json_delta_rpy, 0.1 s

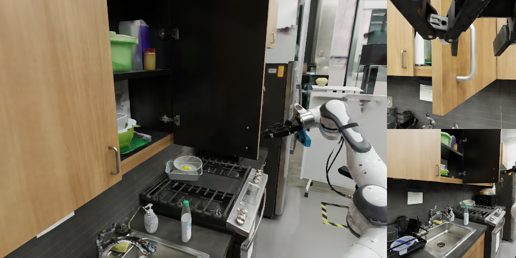R 281 -554 605, 84 41 -36, 43 -90 -3, 50. Camera 79 577 951, 43 -86 -28, -89 -45 0

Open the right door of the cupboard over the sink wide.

{"arm": {"position": {"x": -0.4, "y": 0.1, "z": 0.0}}}
